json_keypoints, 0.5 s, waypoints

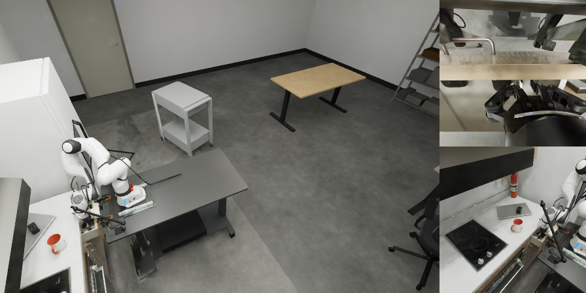R 322 53 -112, 10 0 -99, -4 100 0, 32. Camera -183 1389 1584, -33 -68 -65, -90 44 0
{"arm": {"points": [309.6, 52.0, 7.5, 322.8, 26.5, -111.9, 320.7, 78.5, -111.9]}}

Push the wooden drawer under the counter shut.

{"arm": {"points": [331.5, 55.3, 150.5, 315.6, 29.6, 31.5, 313.9, 81.2, 31.8]}}
